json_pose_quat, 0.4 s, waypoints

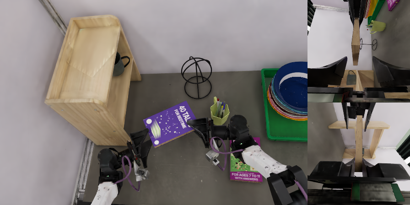R 372 30 243, -4 100 -1, 2 1 100, 20. L 321 195 229, 48 -88 -2, -12 -4 -99, 86. Camera 2 -14 1154, 45 19 -87, 9 -98 -17
{"right": {"position": [0.372, 0.030, 0.243], "rotation": [0.023, 0.007, -0.711, -0.703], "gripper": 0.020}, "left": {"position": [0.321, 0.195, 0.229], "rotation": [0.132, -0.220, 0.681, -0.686], "gripper": 0.086}}

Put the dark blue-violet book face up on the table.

{"right": {"rotation": [0.022, 0.007, -0.710, -0.703], "gripper": 0.000}, "left": {"position": [0.337, 0.180, 0.240], "rotation": [0.178, -0.193, 0.682, -0.683]}}
